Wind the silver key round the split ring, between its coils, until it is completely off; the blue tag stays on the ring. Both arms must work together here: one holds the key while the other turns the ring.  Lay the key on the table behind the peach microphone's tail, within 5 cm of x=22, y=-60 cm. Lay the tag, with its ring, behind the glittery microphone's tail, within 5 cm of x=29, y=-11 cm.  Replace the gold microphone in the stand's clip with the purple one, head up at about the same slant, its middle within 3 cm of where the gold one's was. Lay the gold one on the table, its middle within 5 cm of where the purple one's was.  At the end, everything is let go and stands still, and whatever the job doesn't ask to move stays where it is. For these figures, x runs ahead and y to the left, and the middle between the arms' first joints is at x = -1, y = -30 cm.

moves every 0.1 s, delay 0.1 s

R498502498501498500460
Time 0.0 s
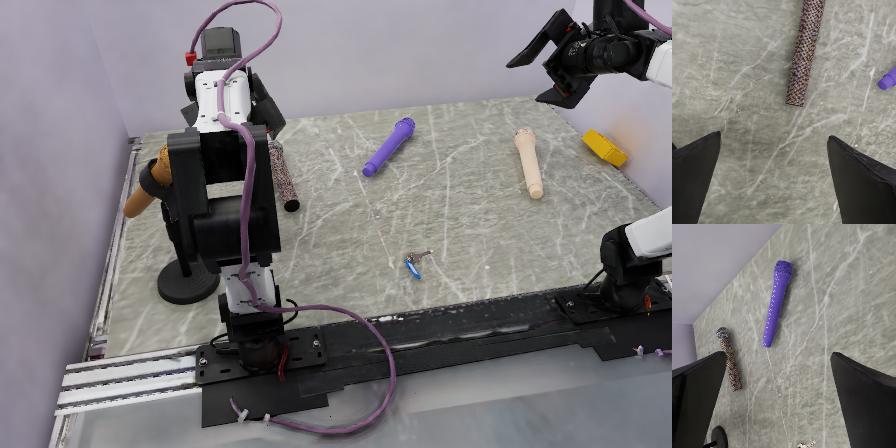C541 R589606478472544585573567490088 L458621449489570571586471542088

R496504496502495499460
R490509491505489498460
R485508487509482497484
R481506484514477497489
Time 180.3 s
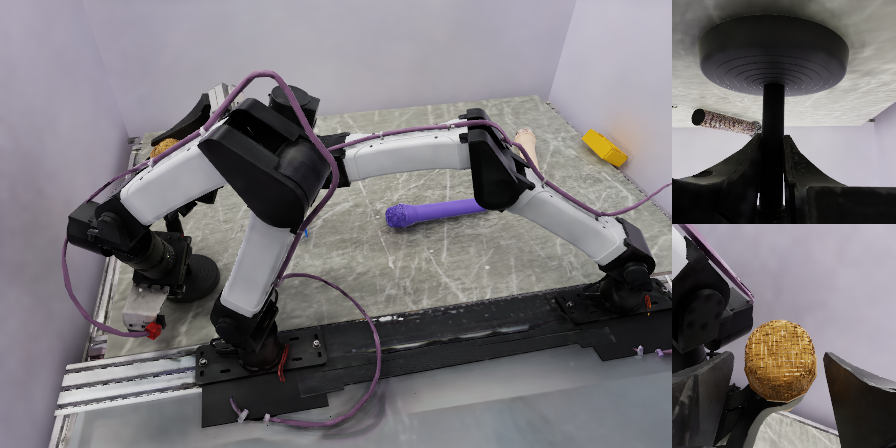C541 R434604406410479463477451584076 L431658411505585552400500509017

R507473499501500506500 L502501499
R506479499501500504500 L502501500
R503489500 L502501500
R500502499 L502501499
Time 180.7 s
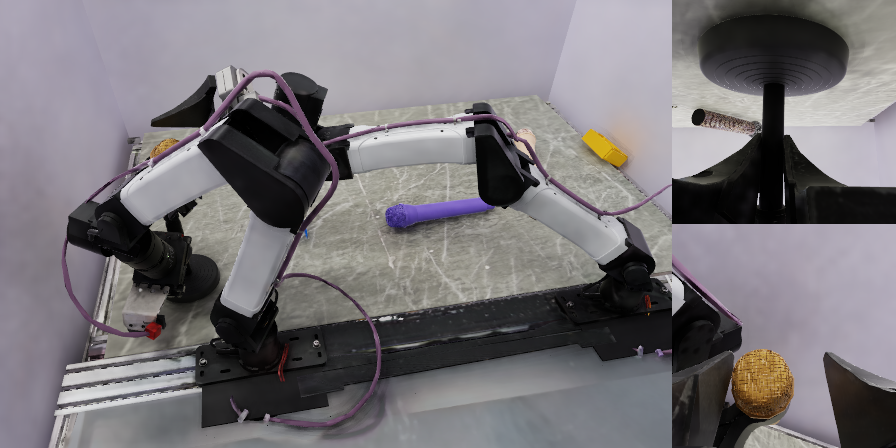C541 R436595406411473463481449584076 L431658411505585552400500509017

R497511500 L502501499
R497513500499500497500 L502501499
R497513500499500497500 L502501500
R497513500499500497500 L502501499
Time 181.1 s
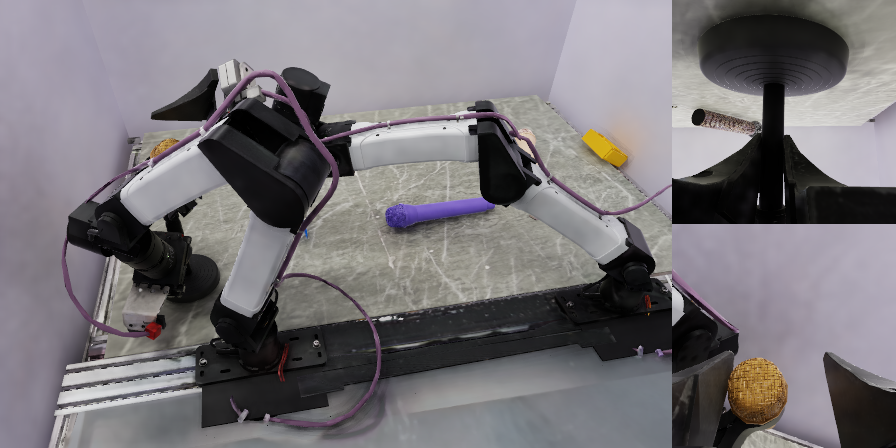C541 R436593406411472463482448584076 L431658411505585552400500509017

R497510500 L502501499
R497508501 L502501499
R498508501 L502501499
R498508500 L502501499
R498507500 L502501499
R499510499499500497492 L502501499
R500513497499500496492 L502501500
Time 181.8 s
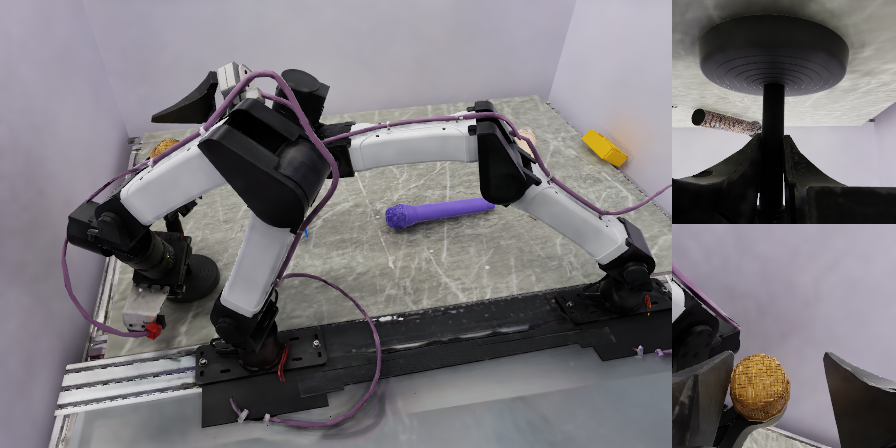C541 R436594406411473463481449584075 L431658411505585552400500509017

R501517496499500495494 L502501500
R503514494499500495500 L502501499
R501512495499500496500 L502501499
R500499496 L502501499
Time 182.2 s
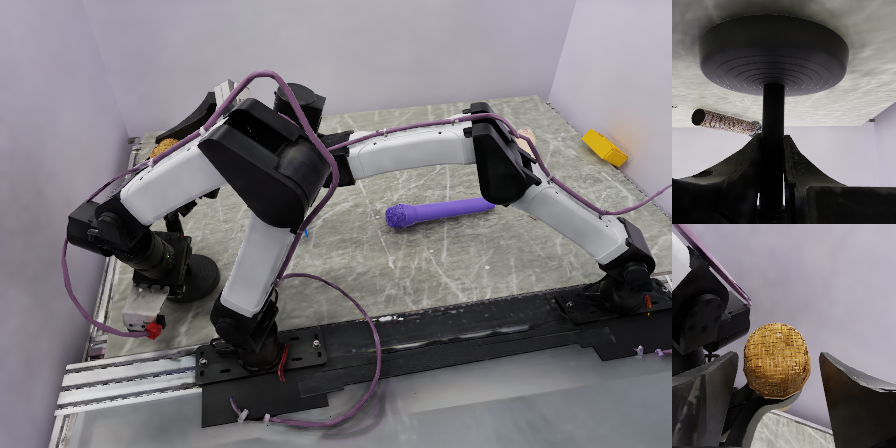C541 R435604406409479464478451585068 L431658411505585552400500509017

R500485495500500503500 L502501500
R499486496500499504500 L502501499
R497488497500499504500 L502501499
R496490497500499504500 L502501499
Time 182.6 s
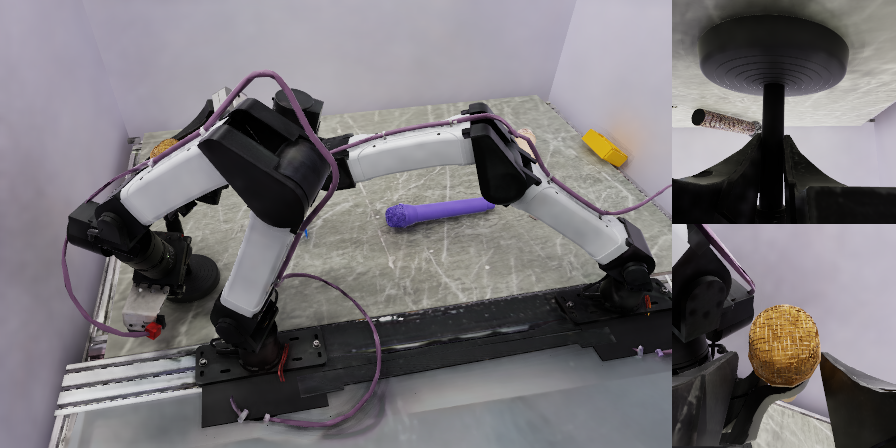C541 R435605406408480465478452585068 L431658411505585552400500509017

R495496497500499503500 L502501500
R494506498 L502501500
R493509499 L502501499
R493506499 L502501499
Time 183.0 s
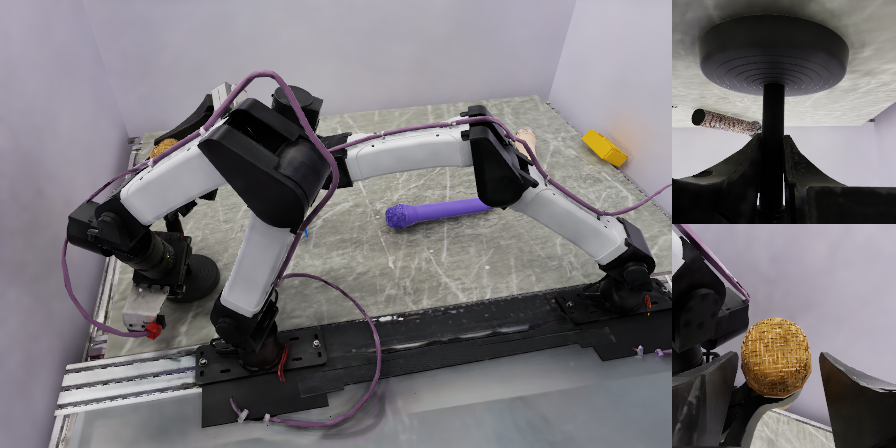C541 R434604407409478465479451585068 L431658411505585552400500509017

R495501499 L502501500
R498498498 L502501500
R499496498 L502501499
R499496498 L502501499
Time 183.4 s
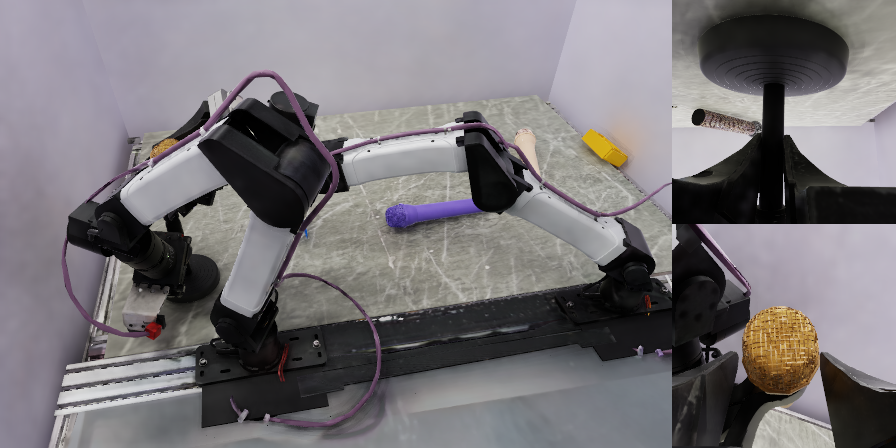C541 R433606407409479465479451585068 L431658411505585552400500509017

R499496498 L502501500
R499496498 L502501500
R500499498 L502501500
R500501498 L502501499
R500502498 L502501499
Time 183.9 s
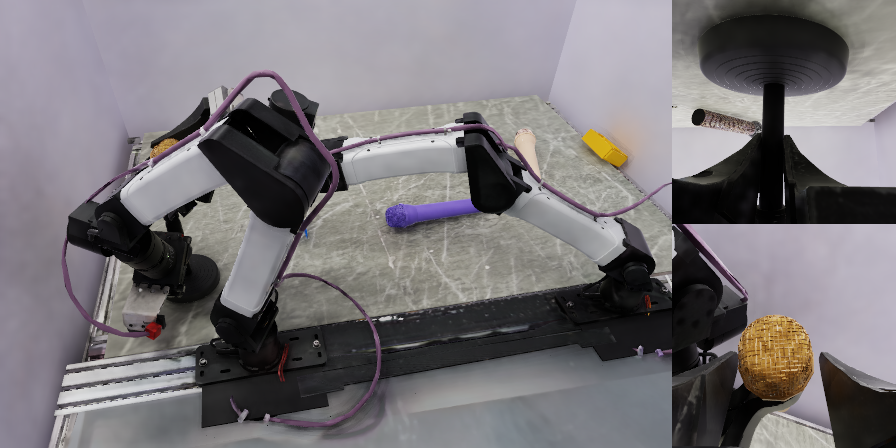C541 R433605407409477465480451585068 L431658411505585552400500509017

R500502498 L502501499
R500502498 L502501500
L502501500
L502501499
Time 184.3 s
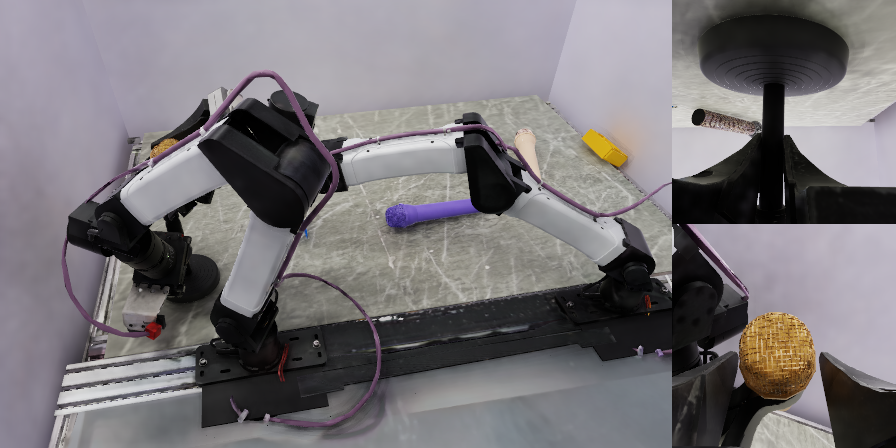C541 R433605407409478465479451585068 L431658411505585552400500509017

L502501499
L502501499
R502497498501499500494 L502501500
R504495497501500500494 L502501500
R504495498500500500489 L502501500
R503495498500500500489 L502501499
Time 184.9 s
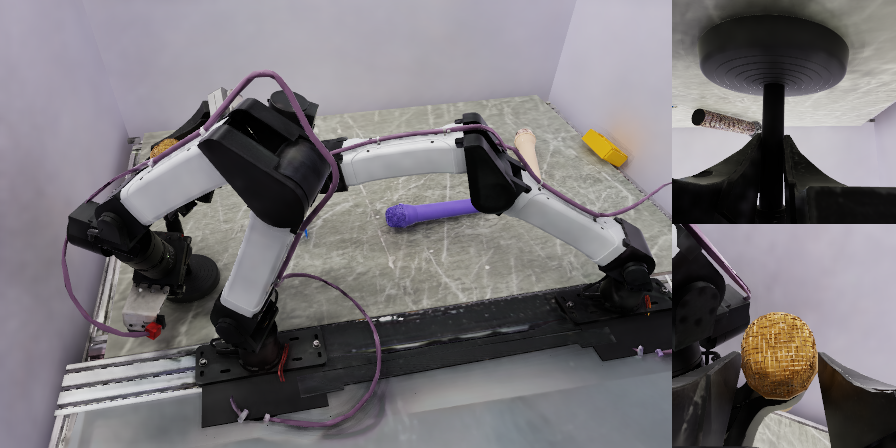C541 R433606406409478464478452585062 L431658411505585552400500509017

R504491498501500501489 L502501499
R504489498501500501489 L502501500
R504490497501499501489 L502501500
R504490497501499501489 L502501500
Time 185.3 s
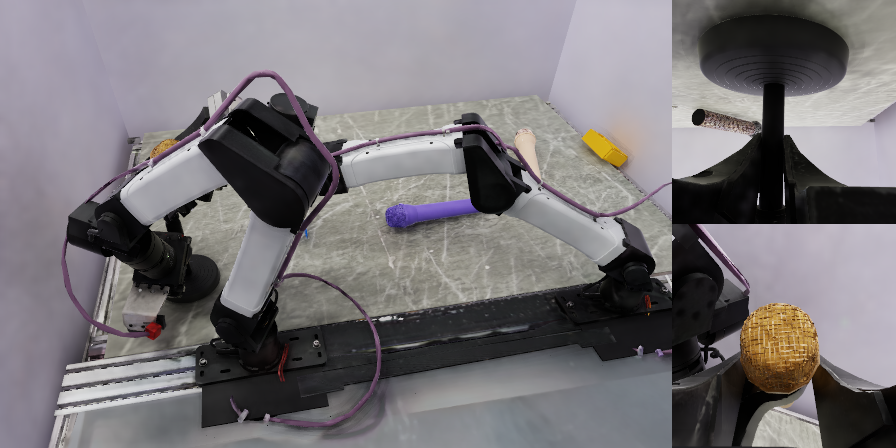C541 R433607407409478465479452585052 L431658411505585552400500509017

R508485495501499501494 L502501500
R511479493501499501494 L502501500
R514474492501499501494 L502501500
R515470490501499501489
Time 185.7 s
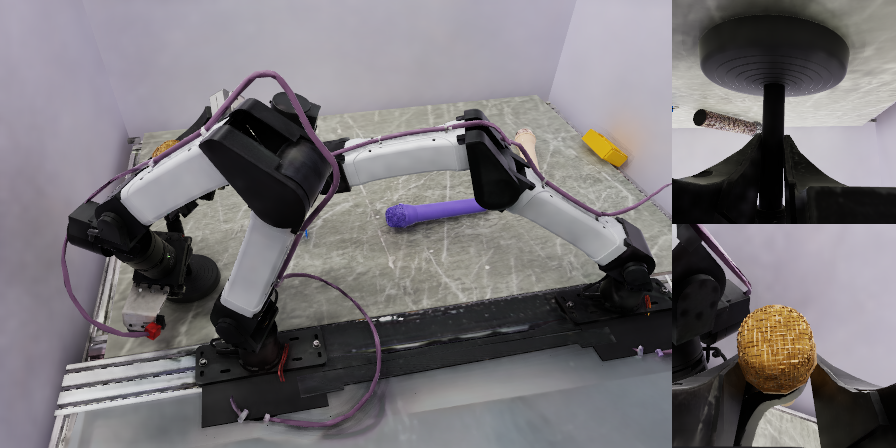C541 R434606407408479466479452585050 L431658410505586552400500510017

R514469490501499502489
R514467489501499503494 L499501501
R511469490500498504494 L497501502
R509470491500498504494 L495501503
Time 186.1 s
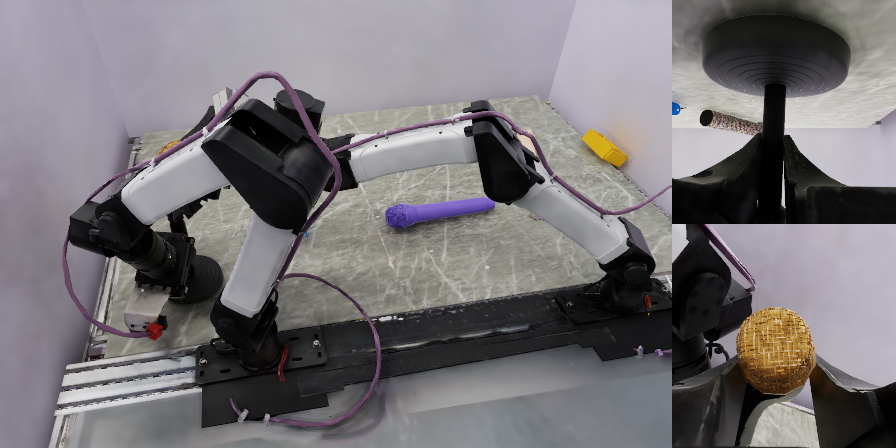C541 R436606406408481467479452585049 L433658410507586551401501511017

R508471491500498505504 L494501503
R508472491500498505500 L494501503
R508472491500497505500 L494500503
R508472491500497505500 L494500503
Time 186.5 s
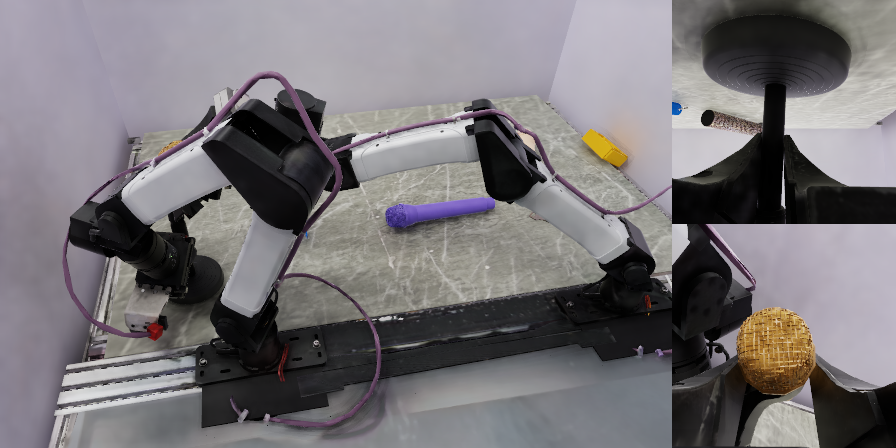C541 R436606406407482467479452585049 L433658410507586551401501511017

R507472491500497504500 L494501503
R507472491500497504500 L494501503
R507471491500497505500 L494501503
R507472491500497504500 L494501503
R507473492500497504500 L494501504
R507473492500497505500 L494501503
R507473492500497505500 L493501504
